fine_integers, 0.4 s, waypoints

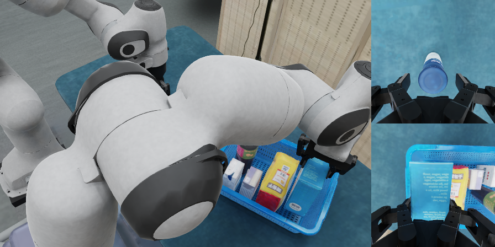R 586 -315 231, 0 0 -100, -43 90 0, 53. L 398 186 178, 0 -1 -100, -1 100 -1, 77. Camera 60 -496 947, 35 53 -77, 83 -55 0
58615,-31539,23143,6876,-30626,55,5254,39797,18618,17849,103,-31400,85,7701

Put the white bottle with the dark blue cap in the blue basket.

58785,-31568,18138,6933,-30674,18,1280,39901,18545,16617,149,-31405,-20,2231
